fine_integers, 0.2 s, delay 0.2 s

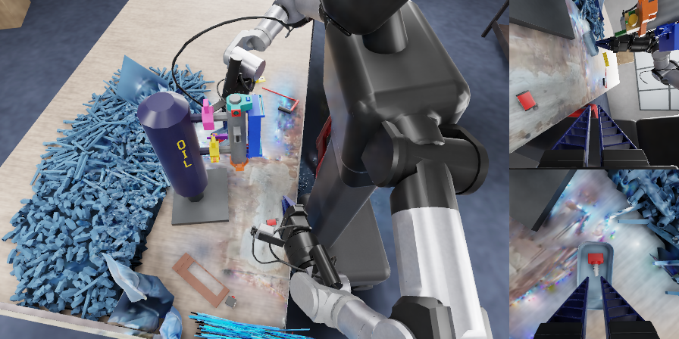R 349 -238 54, 30 18 -94, 60 -80 3, 21. L 171 101 125, 19 -93 -31, -20 -35 92, 15. Camera 278 469 887, -3 -53 -85, -100 5 0
34862,-23789,5387,-28574,-9599,-5327,2148,17140,10070,12523,18979,-659,3268,1454

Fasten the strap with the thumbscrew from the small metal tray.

34644,-24337,3869,-28290,-9278,-4785,2025,17136,10081,12515,18981,-662,3269,1464
